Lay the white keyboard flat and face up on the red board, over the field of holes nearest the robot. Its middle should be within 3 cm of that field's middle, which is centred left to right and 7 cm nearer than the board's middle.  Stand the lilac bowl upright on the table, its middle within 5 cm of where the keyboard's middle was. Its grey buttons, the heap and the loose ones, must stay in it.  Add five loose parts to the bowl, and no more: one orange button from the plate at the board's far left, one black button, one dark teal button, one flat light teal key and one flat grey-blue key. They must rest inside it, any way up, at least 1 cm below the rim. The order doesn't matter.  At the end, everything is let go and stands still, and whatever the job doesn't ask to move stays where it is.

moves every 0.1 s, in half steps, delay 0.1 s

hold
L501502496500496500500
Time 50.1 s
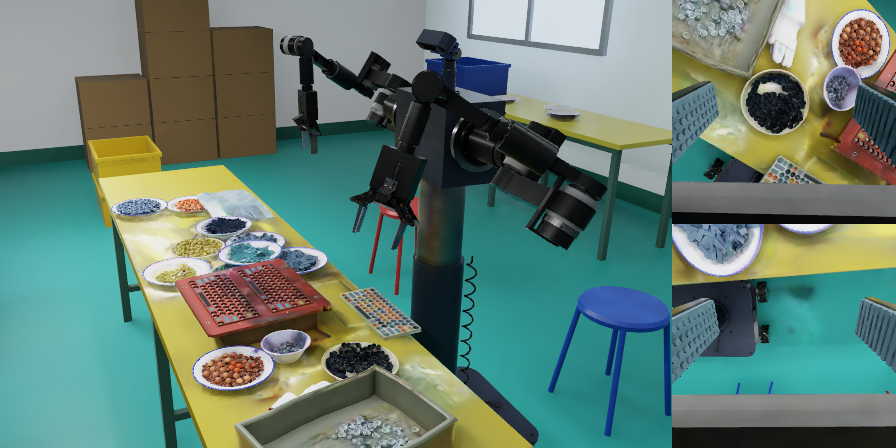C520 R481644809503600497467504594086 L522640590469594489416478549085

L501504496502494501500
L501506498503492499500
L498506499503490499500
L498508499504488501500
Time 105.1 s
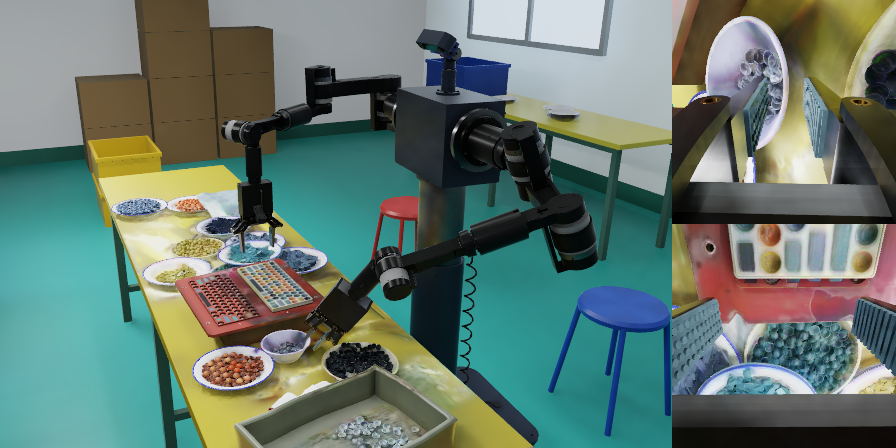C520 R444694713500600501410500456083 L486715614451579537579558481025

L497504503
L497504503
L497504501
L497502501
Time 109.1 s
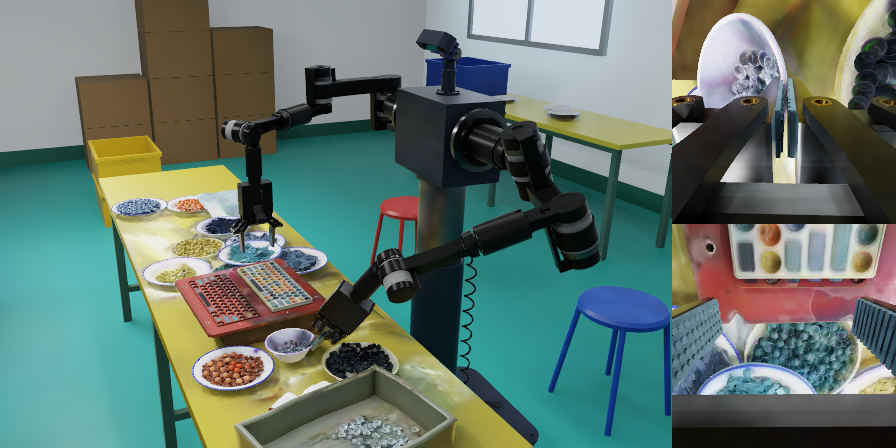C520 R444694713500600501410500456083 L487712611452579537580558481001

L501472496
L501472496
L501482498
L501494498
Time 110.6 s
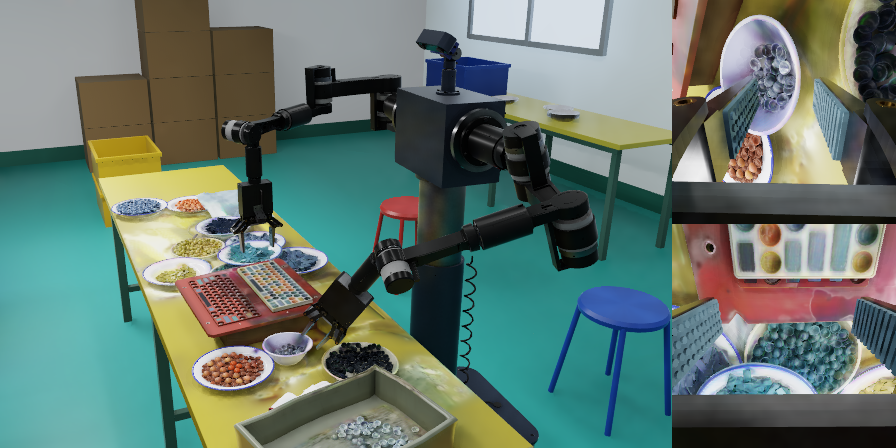C520 R444694713500600501410500456083 L487708607454581537573558464039

L498502495497506503500
L498504493497508503500
L498504493496508501500
L499504496496506501500
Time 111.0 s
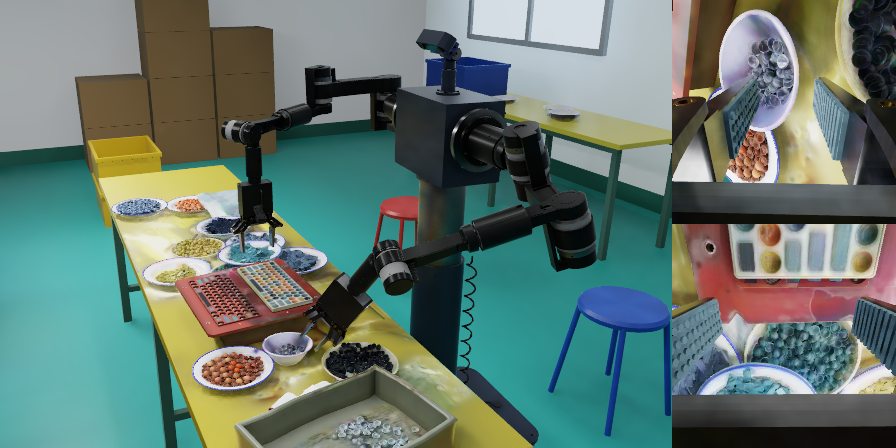C520 R444694713500600501410500456083 L487708606455581538570558459039

L499502497497506503500
L499502496497506501500
L499502496
L499502497497502501500
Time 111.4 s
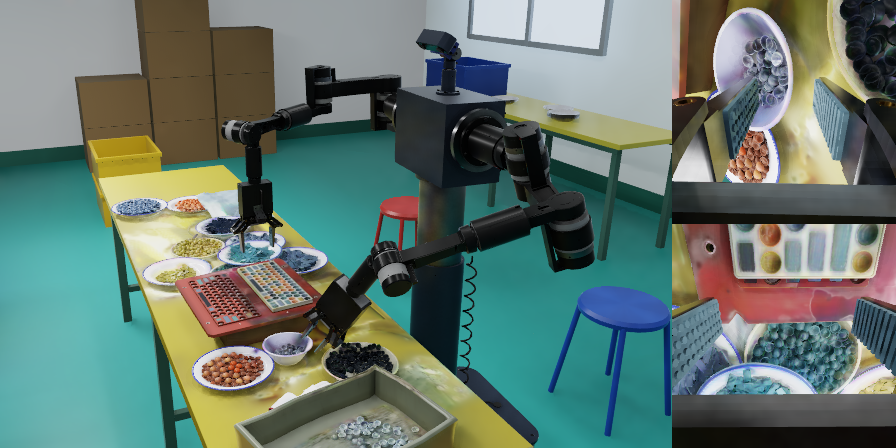C520 R444694713500600501410500456083 L487709605456581537568558455039

L499502497497504501500
L499504497497504501500
L499504497497504501500
L501502498499506502500
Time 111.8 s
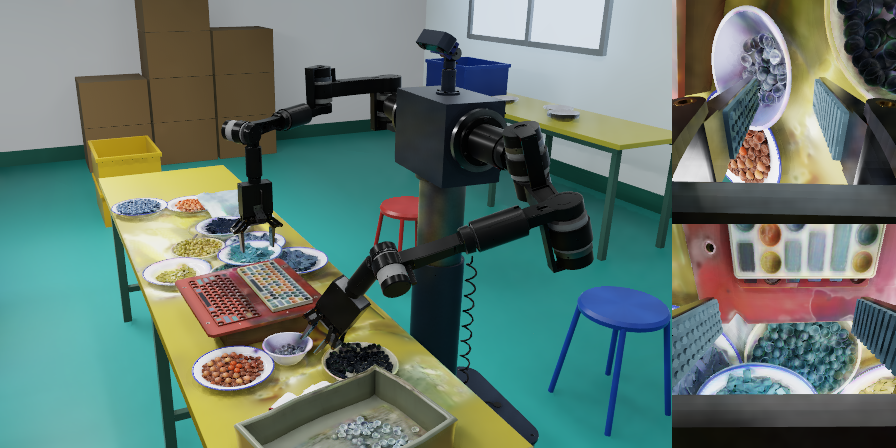C520 R444694713500600501410500456083 L486709605456581537566558452039

L499502496499504502500
L499504496497504501500
L499504497
L499502497497504501500
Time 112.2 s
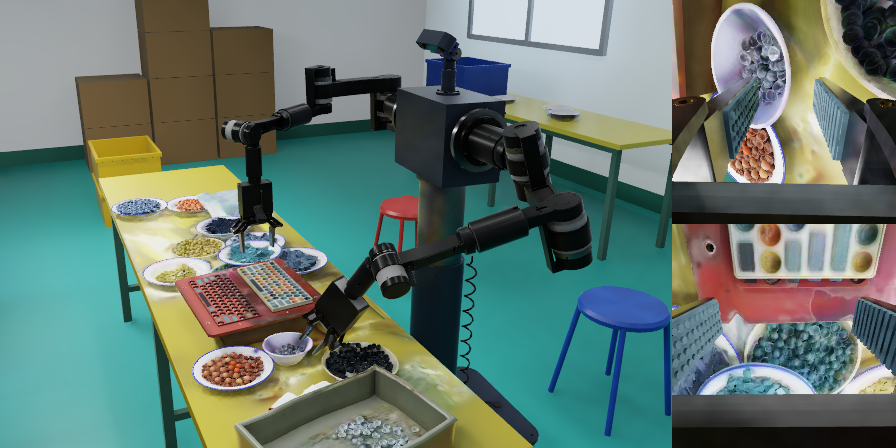C520 R444694713500600501410500456083 L486710603455581537564558449039

L499502497
hold
hold
hold
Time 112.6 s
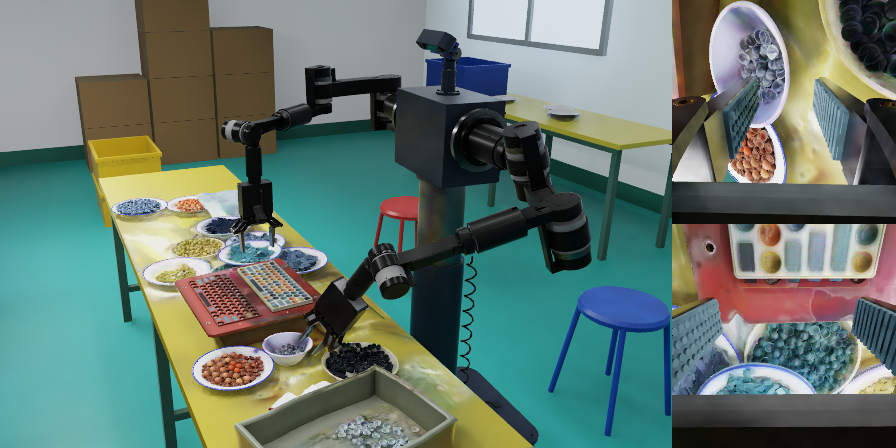C520 R444694713500600501410500456083 L485710603456582537562558447038

hold
L499506504498502499493
L495512507494502500493
L495512509494500500495
L495510507
L496510505496500499500
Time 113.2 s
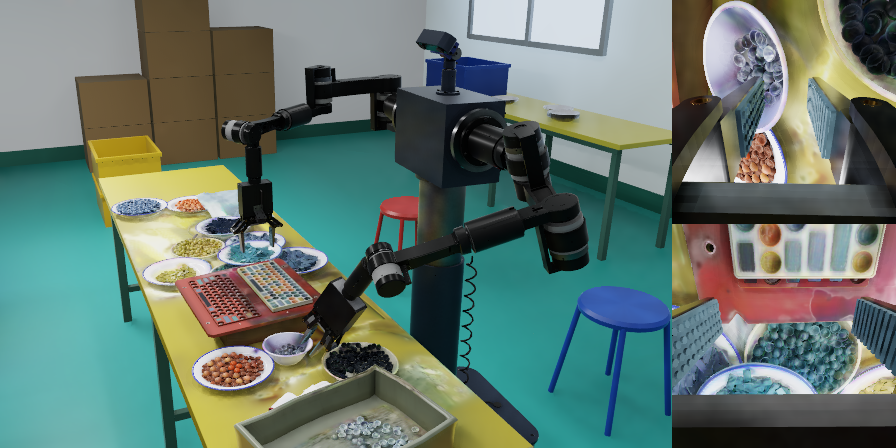C520 R444694713500600501410500456083 L485712605457583535562556445031

L496506505
L496506505498500499493
L497508503500500500493
L497508503500500500495
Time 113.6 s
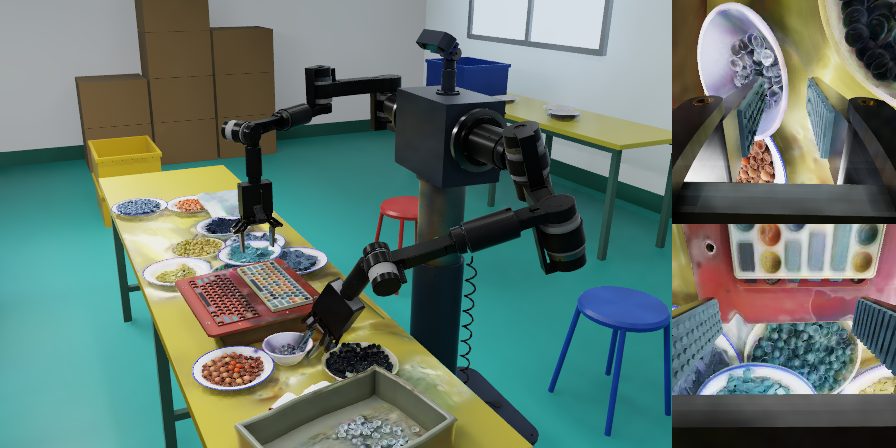C520 R444694713500600501410500456083 L484714605457584534563555444022

L497506503
L497506503
L497506501
L497504501
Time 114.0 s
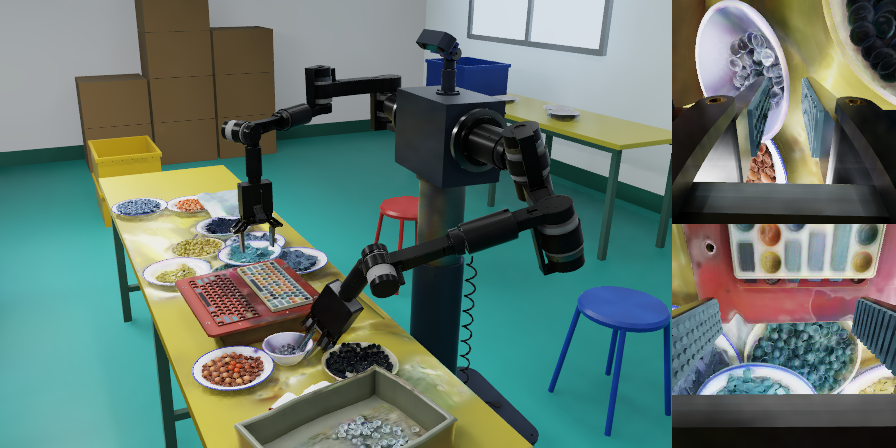C520 R444694713500600501410500456083 L484715606457584534563555444022

L497504501
hold
L499504502500500500493
L499504502500500500493
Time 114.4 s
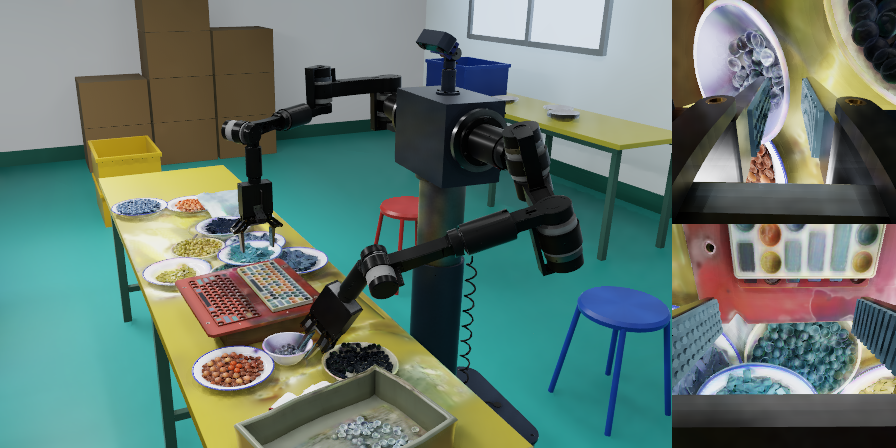C520 R444694713500600501410500456083 L483716606457584534563555445017

L497504501500500500495
L497504501
L497504501
L497504501
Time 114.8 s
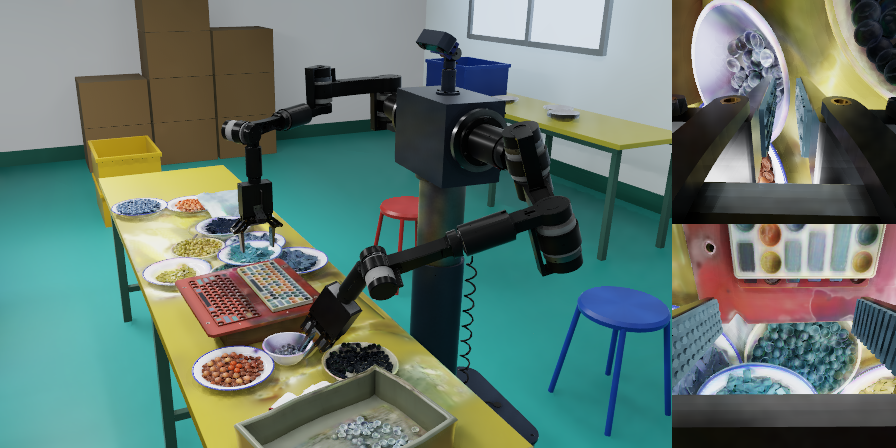C520 R444694713500600501410500456083 L483716607457584534563555445014

L499504502
L499504502
L497504501
hold
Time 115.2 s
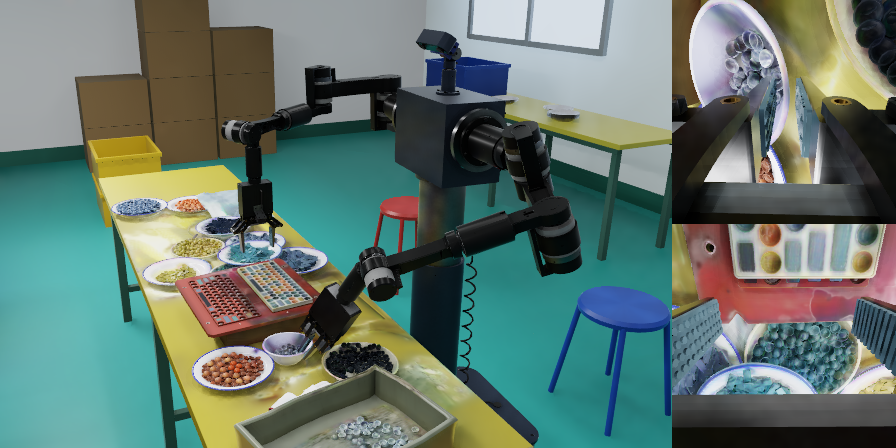C520 R444694713500600501410500456083 L482717607457584534563555445014

hold
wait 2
L498502499499500502496
L497502501
L498504499
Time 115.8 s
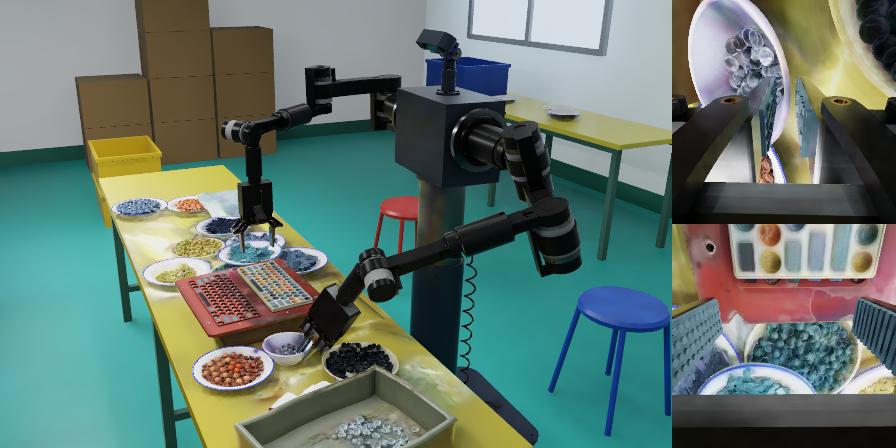C520 R444694713500600501410500456083 L482718607456584533563555445009

L498502499500500500495
L497500501500500500495
L500500500500500500495
hold
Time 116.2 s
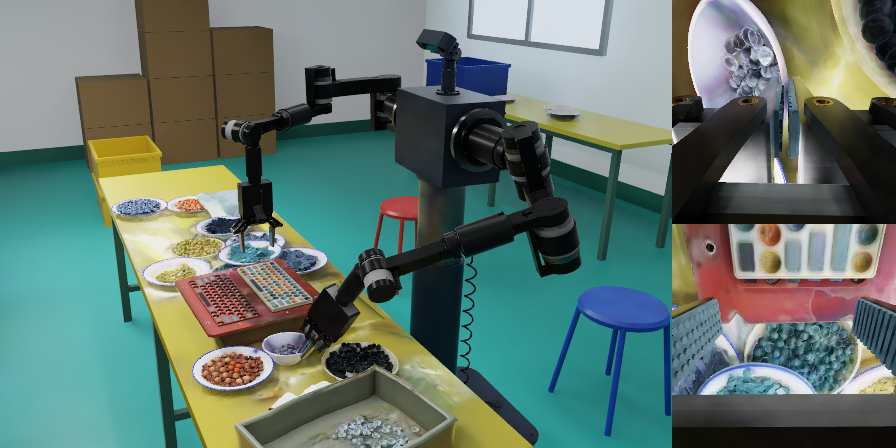C520 R444694713500600501410500456083 L482718607456583533563555445003

hold
hold
L500500500500500500507
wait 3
L500500500500500500490
hold
L501496498
L504494495
L510494491
L515494486
L510496489
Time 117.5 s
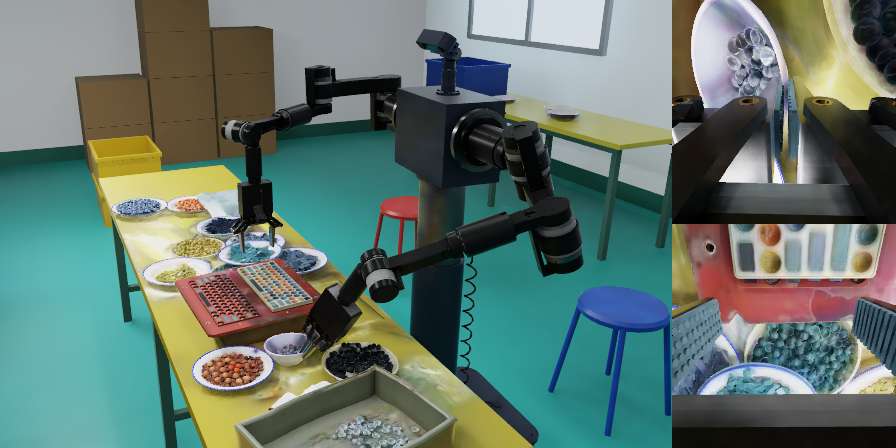C520 R444694713500600501410500456083 L484717606456583534563555445002

L510492491
L513484488
L508478490
L504474495
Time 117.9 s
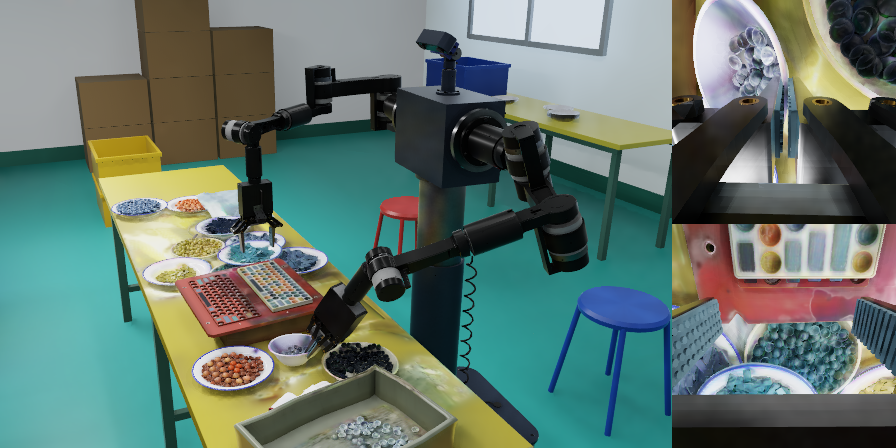C520 R444694713500600501410500456083 L486714603457584533562554444002

L501472498
L501472498
L501476498
L501488498
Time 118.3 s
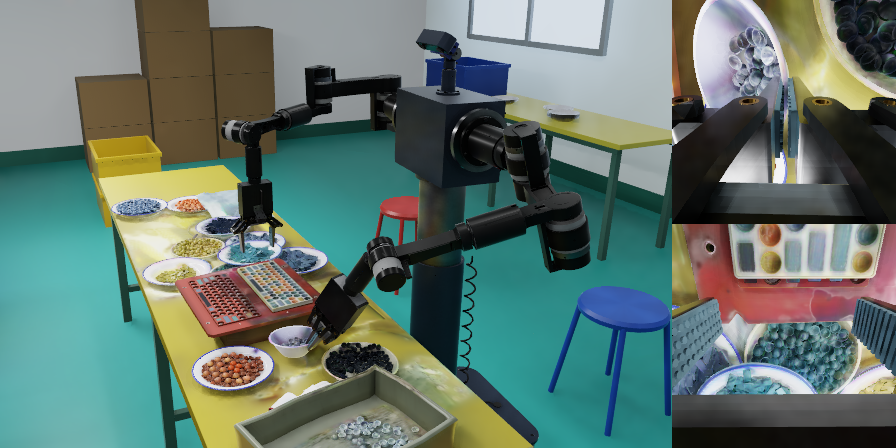C520 R444694713500600501410500456083 L486708603457584533562555444002

hold
hold
hold
L514494507500506500498
L552484531501516498498
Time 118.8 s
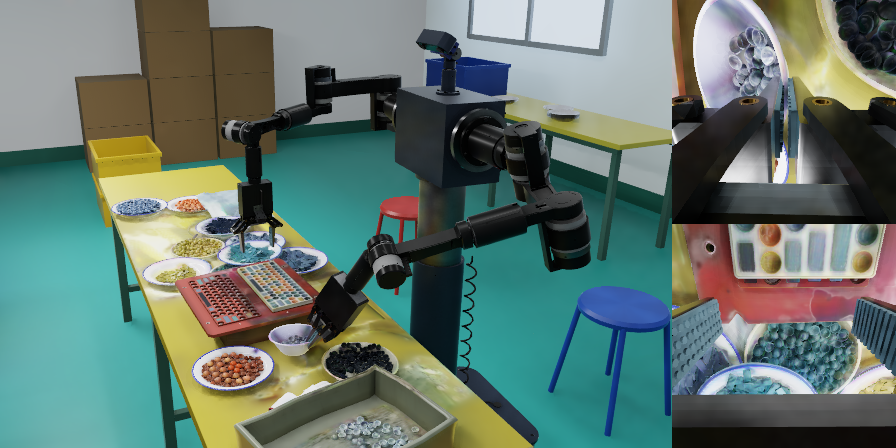C520 R444694713500600501410500456083 L488708604457584534561554443002

L595472555501526496498
L623464572501534496498
L627460577501536498498
L609466569501530498498
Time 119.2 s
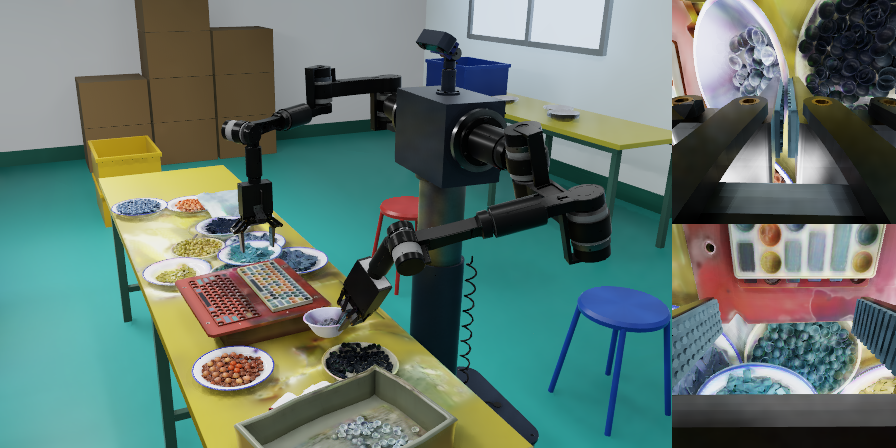C520 R444694713500600501410500456083 L515700621470584545545554428002

L570478542501518498498
L527492514500506500498
L506498502
hold
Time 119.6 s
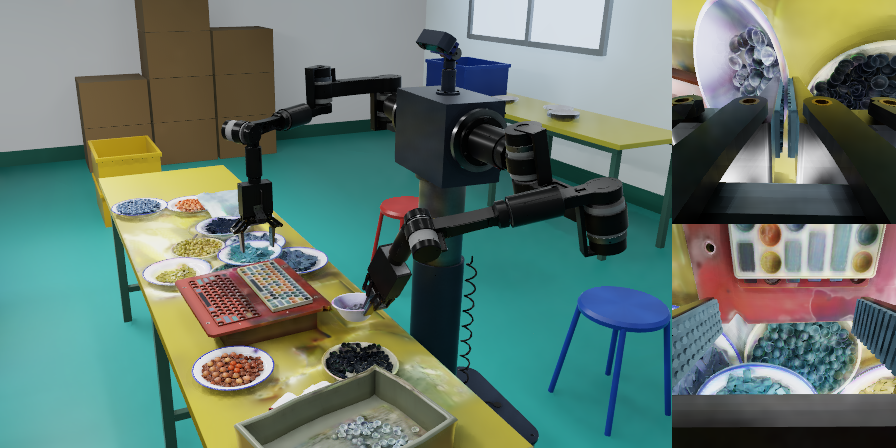C520 R444694713500600501410500456083 L521698624473584546541553426002

hold
hold
L501512522501506498498
L508542573501522498498
L522568635503538499498
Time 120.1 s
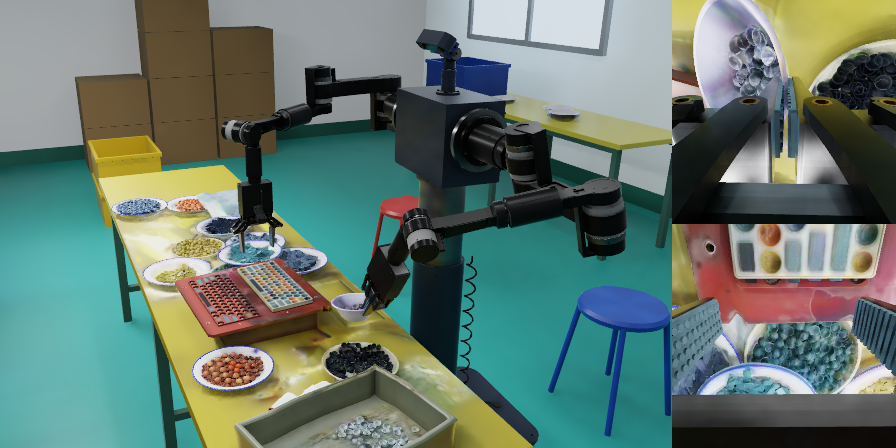C520 R444694713500600501410500456083 L522704634478585549533553422002

L535572670506544500498
L541558665508538501498
L531534615506526500498
L513512547504510501498
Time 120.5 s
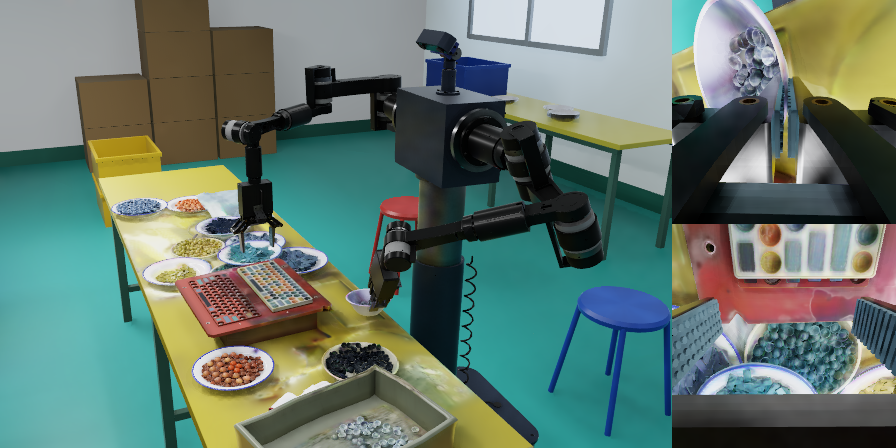C520 R444694713500600501410500456083 L529713663491582557514558419002

L503502510
hold
hold
hold
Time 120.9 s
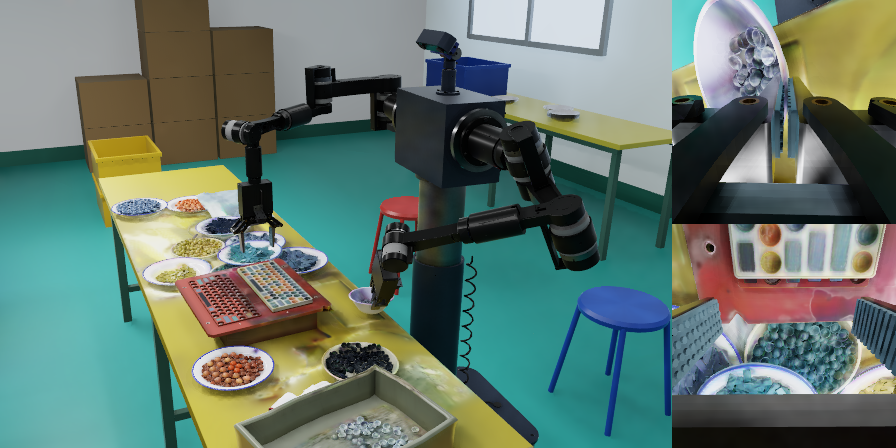C520 R444694713500600501410500456083 L528714663490582557513557419002

L500504500
L500506500
L500506500
L500506500
L500506500
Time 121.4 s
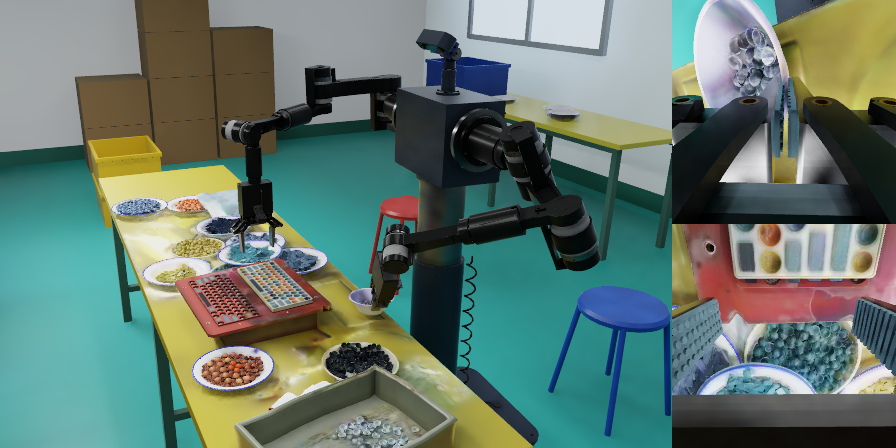C520 R444694713500600501410500456083 L529715663490582557514558420002

L500504500
L500504500
hold
L500504500
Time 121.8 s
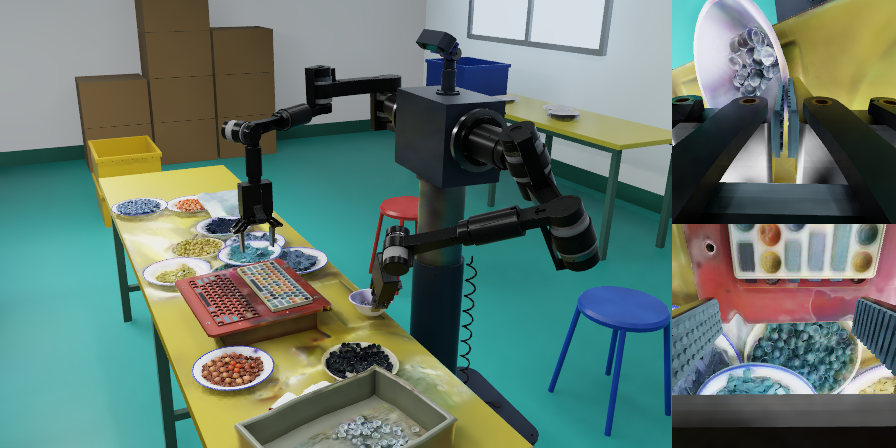C520 R444694713500600501410500456083 L529715663490582557514558420002

L500506500
L500506500
L500504500
L500504500
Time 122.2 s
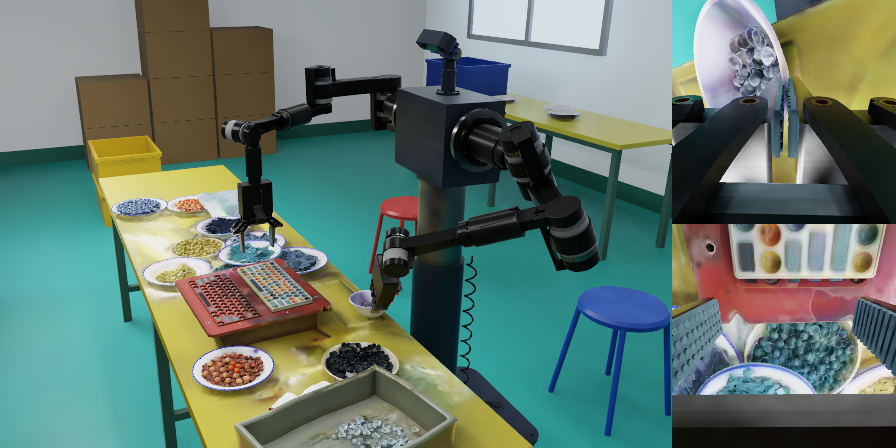C520 R444694713500600501410500456083 L529717663490582557514558420002

hold
L500504500
L500504500
hold
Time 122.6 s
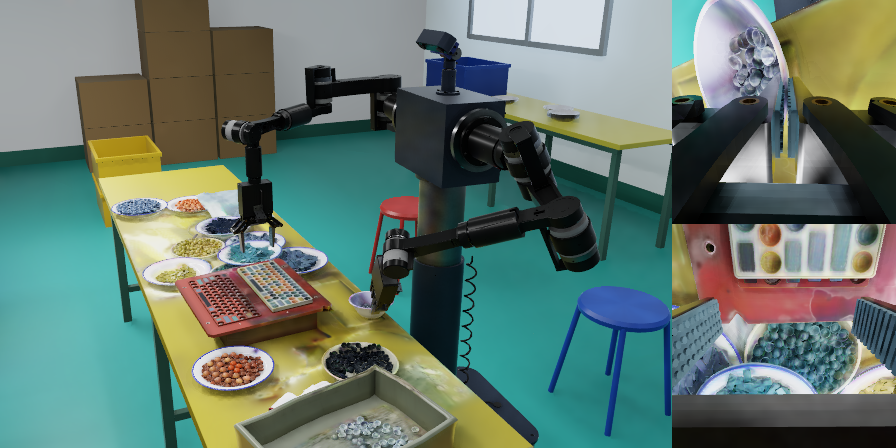C520 R444694713500600501410500456083 L529717663490582557514558420002

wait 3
L500500500500502500525
L500500500500502500525
L500500500500500500520
hold
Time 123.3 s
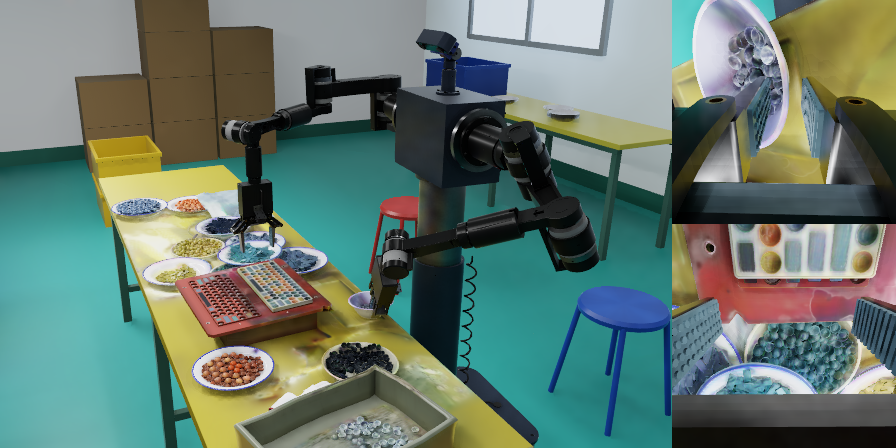C520 R444694713500600501410500456083 L528717663490582557513558420026

hold
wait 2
L503490492
L503480486
L502478484
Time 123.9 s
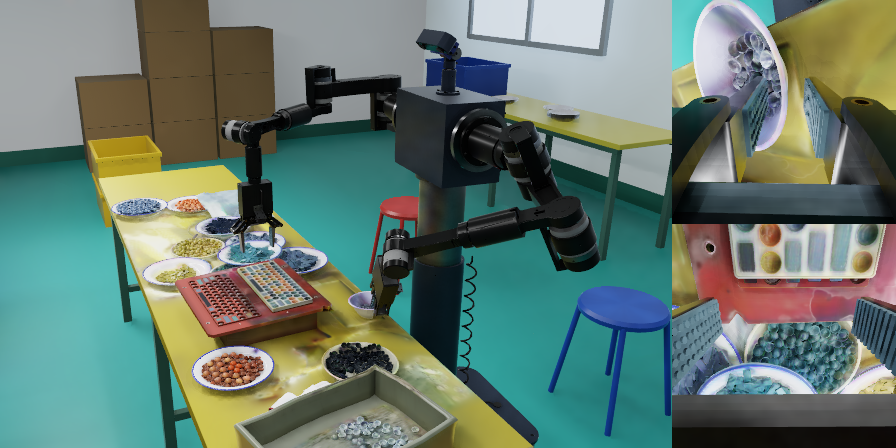C520 R444694713500600501410500456083 L529716662491582557513558419026

L502478484
L502478484
L503478484
L501476490500500500540
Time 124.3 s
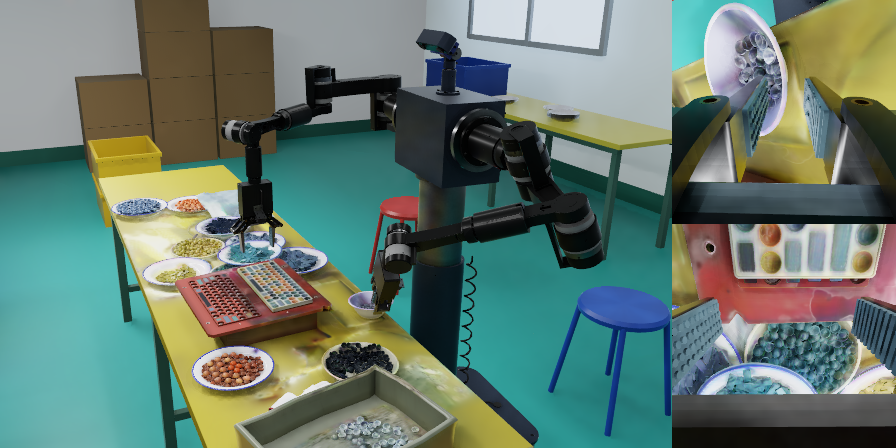C520 R444694713500600501410500456083 L530711659491582557513558419026

L499476497500500500540
L500488500500500500540
L500498500500500500528
L500500500500500500516
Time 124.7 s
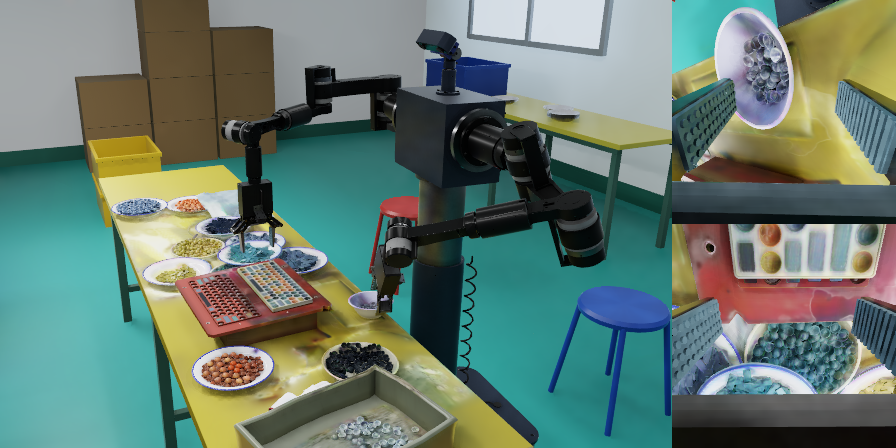C520 R444694713500600501410500456083 L530708658491582557513558419079

L500500500500500500507
hold
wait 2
L498506487497500497500
L492520450486500491500
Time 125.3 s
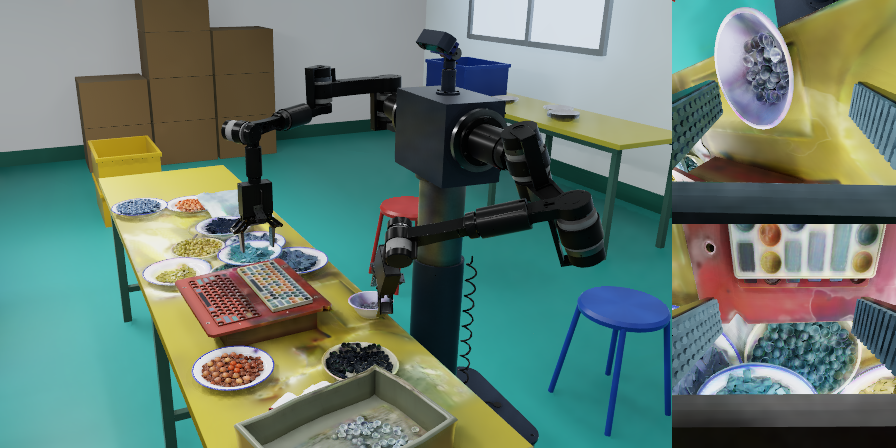C520 R444694713500600501410500456083 L530709657491582557514557419083

L481534404473498482500
L471534367462494476500
L466522346456490474500
L465502341454486475500
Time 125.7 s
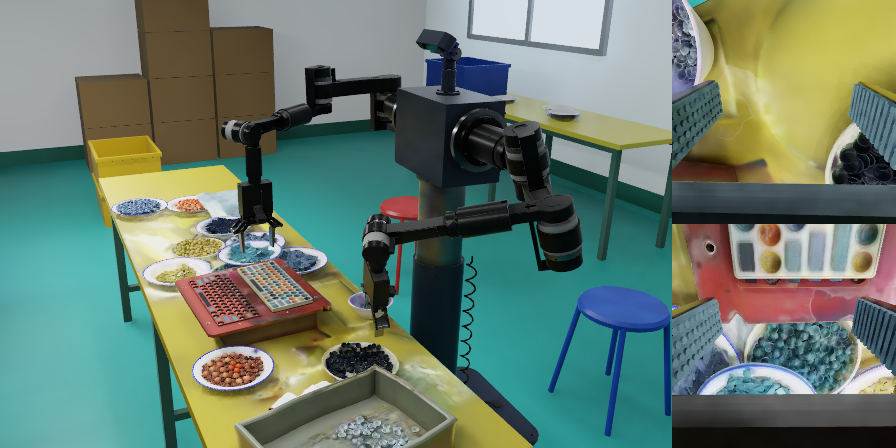C520 R444694713500600501410500456083 L525716630505594533527530408083

L469482355455482478500
L475474385464482483500
L486480433478490490500
L495490479493498495500
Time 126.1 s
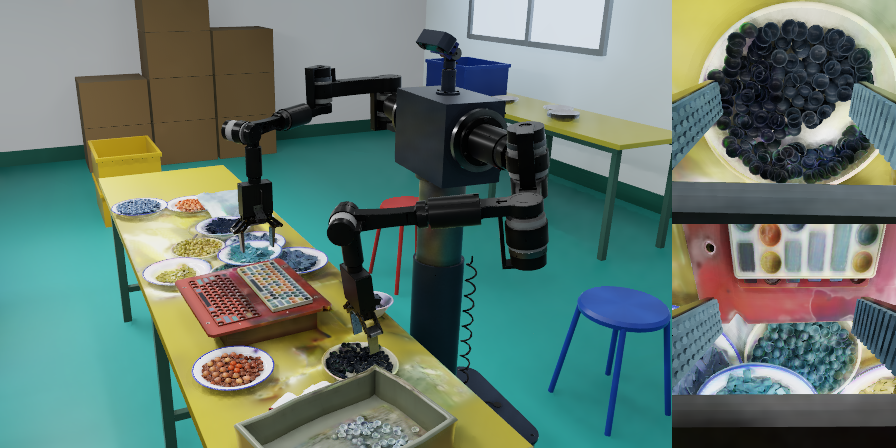C520 R444694713500600501410500456083 L520712604515599507540501408083

L497498497
hold
hold
hold
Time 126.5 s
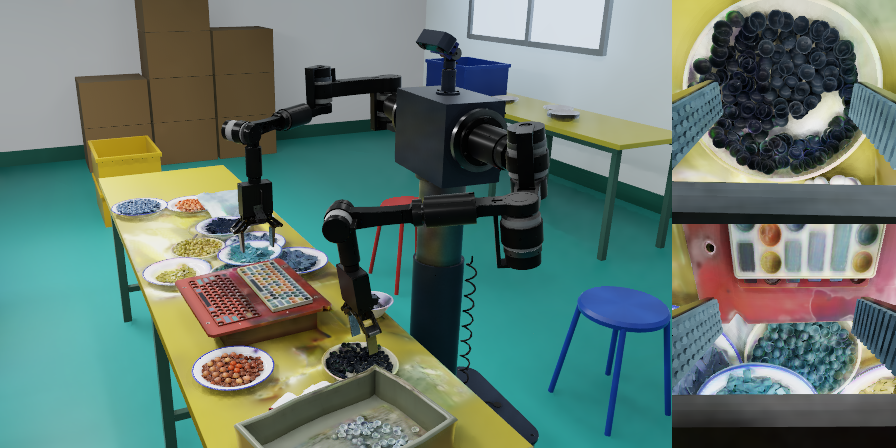C520 R444694713500600501410500456083 L519712604516598507540500408083

L511518493499494502500
L534554482498484506500
L541558481498482506500
L523528489499492502500
L505506498
